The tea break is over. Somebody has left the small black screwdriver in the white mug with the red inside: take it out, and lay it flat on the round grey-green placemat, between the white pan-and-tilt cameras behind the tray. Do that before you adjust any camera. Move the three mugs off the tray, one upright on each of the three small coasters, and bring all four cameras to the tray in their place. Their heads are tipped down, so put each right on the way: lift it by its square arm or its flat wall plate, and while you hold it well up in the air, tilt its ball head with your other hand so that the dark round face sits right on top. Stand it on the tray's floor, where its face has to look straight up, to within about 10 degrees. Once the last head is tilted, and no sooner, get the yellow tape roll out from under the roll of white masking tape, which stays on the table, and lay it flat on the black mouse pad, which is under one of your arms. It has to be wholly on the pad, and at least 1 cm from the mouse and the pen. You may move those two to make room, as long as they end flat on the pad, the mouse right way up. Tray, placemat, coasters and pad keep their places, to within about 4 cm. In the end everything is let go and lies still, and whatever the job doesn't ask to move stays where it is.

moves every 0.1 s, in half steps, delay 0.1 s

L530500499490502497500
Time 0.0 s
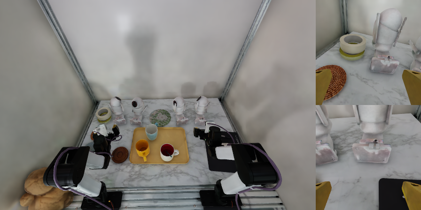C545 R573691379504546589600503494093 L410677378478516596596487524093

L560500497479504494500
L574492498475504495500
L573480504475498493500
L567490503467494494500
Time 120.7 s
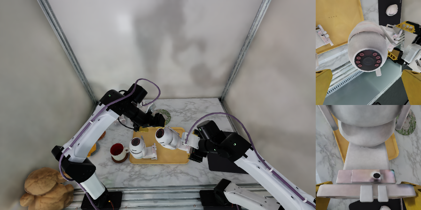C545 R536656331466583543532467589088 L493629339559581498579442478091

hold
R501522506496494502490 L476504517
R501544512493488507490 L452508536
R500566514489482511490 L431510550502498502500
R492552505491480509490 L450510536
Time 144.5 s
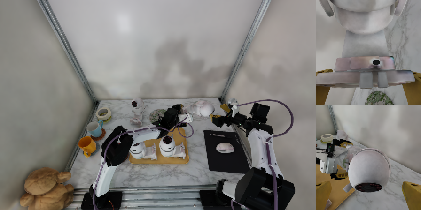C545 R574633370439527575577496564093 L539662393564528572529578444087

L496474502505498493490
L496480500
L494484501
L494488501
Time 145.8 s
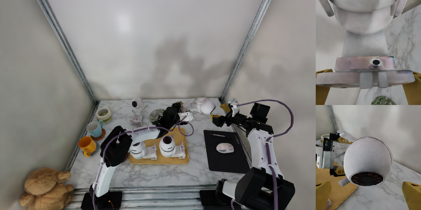C545 R574633370439527575577495564093 L539656393565522573532579447087

R489500511 L498512500
R482498522500498502500 L498512500
R483498528 L498512500
R481500530 L498512500
R487506532 L498512500
R489510531 L500512500
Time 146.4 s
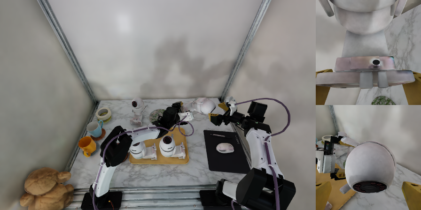C545 R571632371438526574576495565093 L539656393565522573532579447087

R492516533 L500512500
R491520531 L500510500
R489522531 L500510500
R491522529 L500510500
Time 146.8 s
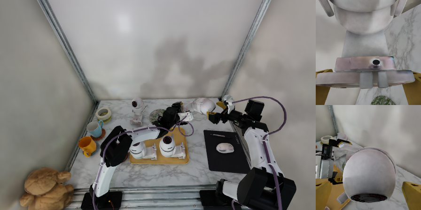C545 R569632374438526574576494565093 L539657393565522573532579447087

R495522525 L500508500
R498524520 L500508500
R500524516 L500506500
R500524514 L500506500
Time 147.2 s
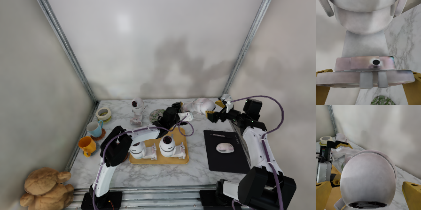C545 R568632376439525575576494564093 L539657393565522573532579447087

R498524514 L500506500
R498524514 L500506500
R499524512 L500504500
R501520506 L500504500
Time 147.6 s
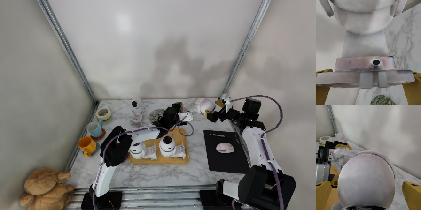C545 R568633377439526575576494565093 L539657393565523572532579447087

R500512502
R498504500
hold
hold
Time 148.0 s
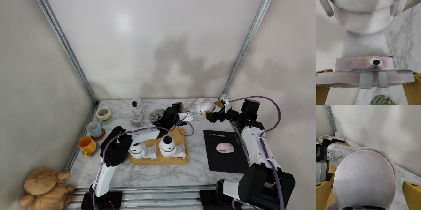C545 R568634377439526575577495564093 L539657393565523572532579447087

hold
hold
R500500498500500500460
R500500498500498500460
R502500500500500500460
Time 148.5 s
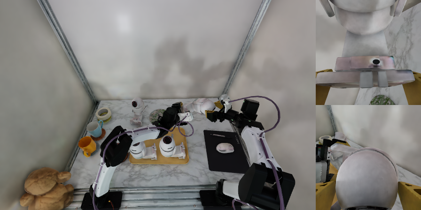C545 R568635377439526574576496564080 L539657393565523572532578447088

R502500500500500500460
R502500500500500500460
R500498500489506491490
R500498500476512485490
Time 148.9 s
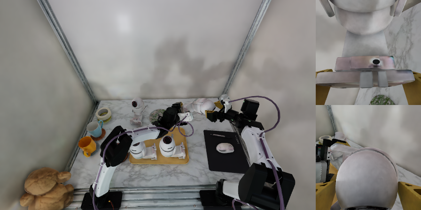C545 R568635377439527574576496564080 L539658393565523572532578447087

R500496500465520476490
R500496498461522472490
R502498496458524468490
R503500494456524469490
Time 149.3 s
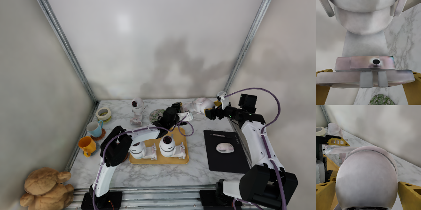C545 R567634378448543574581497559080 L539658393564523573533578447087

R503502492456526469490
R505502489456526469490 L504502498
R505502489454526469490 L504502498
R505502489454526469490 L504502498
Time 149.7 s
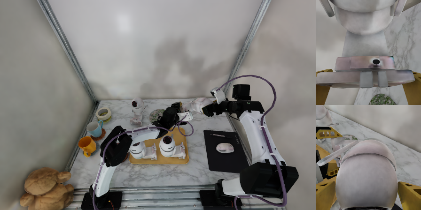C545 R567633379464565567586495551080 L538657394564523574533578447087

R507502487454528469490 L506502497
R508502485455528471490 L508502495
R510502481468522479490 L507500493
R510502481481516488490 L507500493
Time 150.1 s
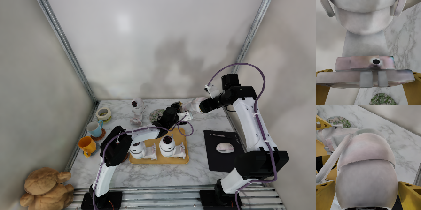C545 R566633380480580556589491544080 L538657394563523574534578447087

R510500479489510493490 L507500493
R508496483493506495490 L506500495
R505494487496504496490 L504498498
R503494490
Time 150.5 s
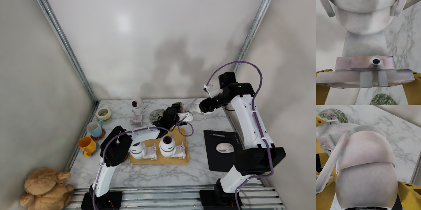C545 R567634379487585551592491539080 L539658393564523573531579447087

R501494492
R500494496 L496500504
R500496498 L495500507
R498496498 L495500507
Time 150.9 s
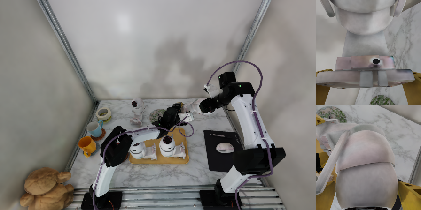C545 R567634378489586550592490538080 L539658392565523572531579447087

L495500507
L495500507
L494502505
L496502504
R498498498500498500515 L498502502
R498500498500498500515
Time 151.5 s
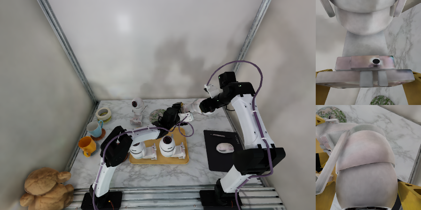C545 R567633378489586550592490538080 L539657392566523572531579447087

R498500498500498500513 L498502502
R498502500 L496502504
L498502502
hold
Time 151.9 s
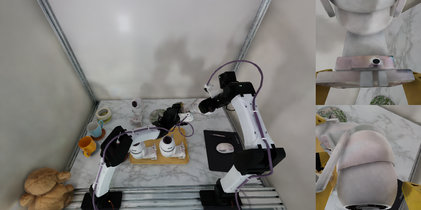C545 R567633378489586550592490538093 L539657392566523572531579447087

R501484490 L500502502
R504468481 L498504504
R505456475 L498504504
R506462477 L500504502
R508480479494502501500 L500504504
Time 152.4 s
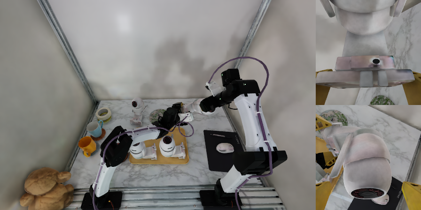C545 R567626376489584552591488539093 L539658392566523572531579447087

R506498485490502501500 L500506504
R507502487490502501500 L500506504
R507502489492502503500 L500506504
R507496491 L500506504
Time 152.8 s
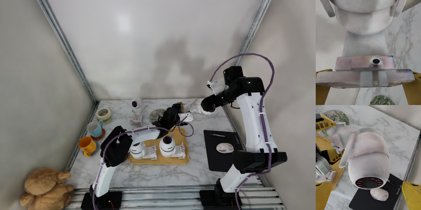C545 R567623373489585551591489539093 L539658392566523572531579447087

R507492491 L500506504
R509492493 L498504504
R509496495
R510504497 L498496502
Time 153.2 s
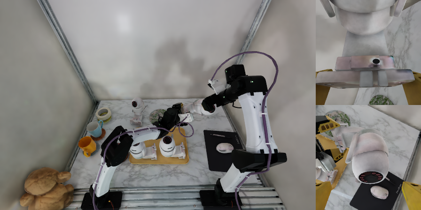C545 R567620371488585551591489539093 L540659392565524572531579446087

R508508501 L498494502
R508510503 L500494502
R509508505 L500494500
R509508505 L500494500
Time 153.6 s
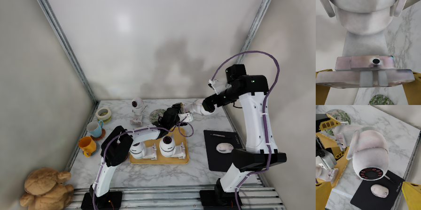C545 R567620370488585551591489540093 L539659393565524572531578446087

R507506505 L500494500
L500494500
L500494500
L500496500
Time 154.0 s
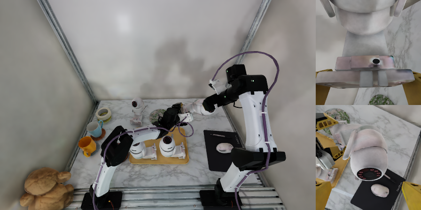C545 R568621371488586549592490539093 L539659393565524572531578446087

L500494500
L500496500
hold
hold
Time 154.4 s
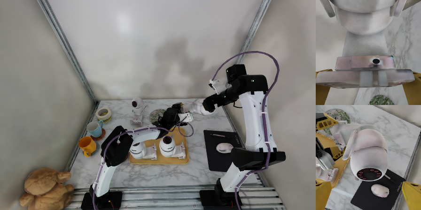C545 R568621371488586550592491539093 L539659393565523572531578447087

hold
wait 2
R503506494502504500500 L487516513486510502490
R507512487504508502500 L477530527472518501490
R510516481504512502500 L462546534460526502490
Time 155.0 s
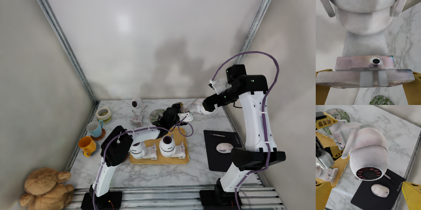C545 R568623371488587548592491539093 L538659394566523571531577445087

R512502481512516503500 L455556533452532503490
R512490483521518504500 L457564509448538504490
R512494485523518504500 L462574484444546504490
R515498486520520502500 L464580452440550507490
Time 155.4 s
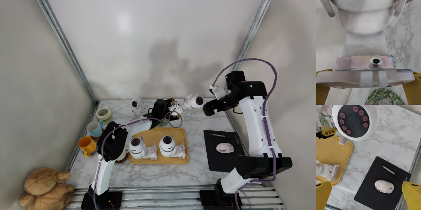C545 R569628366488588547594494535093 L527662404571533562529566431087

R513502492520520502500 L462578432440552507490
R513504494520520502500 L462570412440552505490
R515506492520520500500 L460562398440554505490
R517506492520522500500 L461560384440554503490
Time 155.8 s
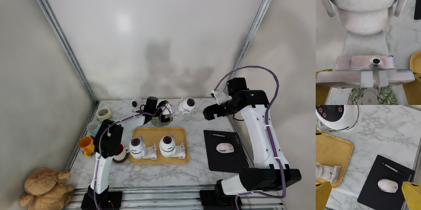C545 R569631363489586550596496529093 L518671402579545541517548414087

R517506492520522500500 L460558372440556503490
R516498498518518498500 L473542384452546503490
R516500500518518498500 L476546376452548501490
R516502500518520498500 L475552368450548502490
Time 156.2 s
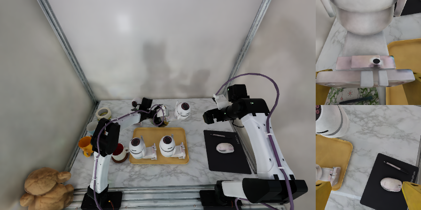C545 R570635360490584553597497523093 L512677395583551520504532405087

R514504496516518498500 L476546378452544501490
R514502496518518498500 L475566380448544502490
R512502497518516498500 L475582382444544500490
R512504497518516498500 L480584390444542500490
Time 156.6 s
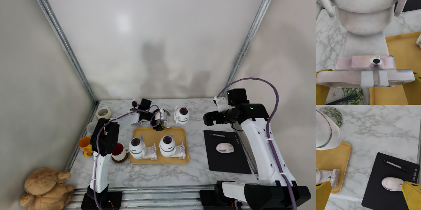C545 R571638359492583555599498517093 L510681387584553505491522403087

R512506497518516498500 L485584403450534500490
R512506499518516498500 L491564417459528496490
R510506499518516498500 L496540426467524492490
R508506499518516498500 L496532430469520489490
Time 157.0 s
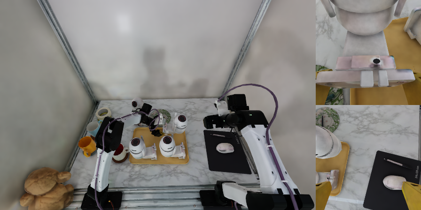C545 R571642356494582557599499512093 L508693382582557493483512402087

R508506499518516498500 L496532432469520489490
R508504499518514498500 L496534432469518491490
R508498503516512498500 L494534428467518492490
R506496503516512498500 L492532426467518494490
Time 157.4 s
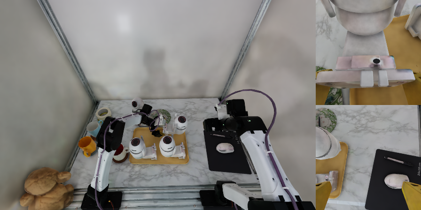C545 R572645355496581559600500507093 L508695383583556493482513402087

R506498503516512498500 L492532426465518494490
R508502499516512498500 L492534424465518494490
R508502497516512498500 L492534424465518494490
R508498501516510496500 L492532424465518494490
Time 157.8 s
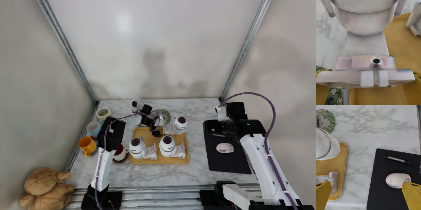C545 R572647354497580560600501504093 L509696383583556493482514403087

R507492505516508496500 L492528424465518494490
R507488507514508496500 L492526424465518494490
R507488507514506496500 L492526424465518494490
R507490505511506495500 L492526424465516494490
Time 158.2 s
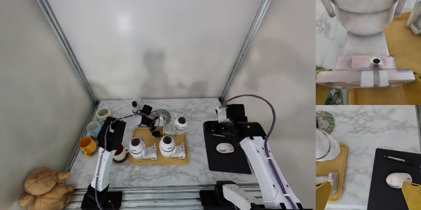C545 R572648353497579561600501503093 L509697383583556493482514403087

R507490505511506495500 L492522428465516494490
R505490506509506495500 L493514436467512496490
R505492506508504497500 L494500450471510495490
R504496504 L495496456476506499490
